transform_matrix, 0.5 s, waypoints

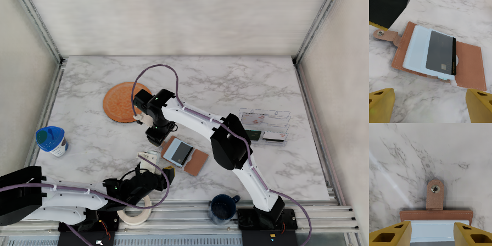R 290 70 63, 3 8 -100, 84 -54 -1, 37. L 173 59 67, 73 -46 -51, -36 -89 29, 64. Camera -164 -6 944, 51 -2 -86, -1 -100 1
right matrix: 0.538 0.843 0.032 0.290 0.839 -0.538 0.078 0.070 0.083 -0.015 -0.996 0.063; gripper: 0.037
left matrix: 0.583 -0.361 0.728 0.173 0.026 -0.887 -0.461 0.059 0.812 0.288 -0.508 0.067; gripper: 0.064

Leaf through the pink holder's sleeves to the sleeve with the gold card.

right matrix: 0.538 0.843 0.028 0.285 0.840 -0.538 0.071 0.064 0.075 -0.015 -0.997 0.072; gripper: 0.038
left matrix: 0.582 -0.359 0.730 0.173 0.028 -0.888 -0.459 0.059 0.813 0.287 -0.507 0.067; gripper: 0.065
